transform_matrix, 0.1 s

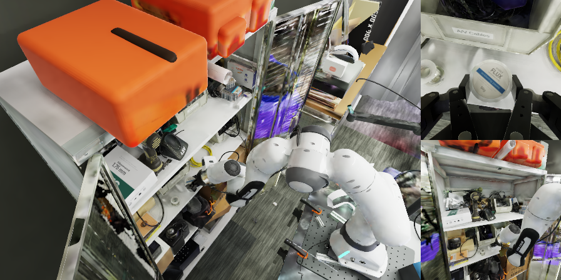R 726 109 58, 61 4 -79, 6 -100 -1, 55. Camera 266 660 1215, 35 -55 -76, -85 -53 0
matrix: 0.792 0.055 0.608 0.726 0.038 -0.998 0.042 0.109 0.610 -0.010 -0.793 0.058; gripper: 0.055

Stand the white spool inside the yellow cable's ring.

matrix: 0.790 0.058 0.611 0.727 0.045 -0.998 0.036 0.107 0.612 -0.001 -0.791 0.056; gripper: 0.016
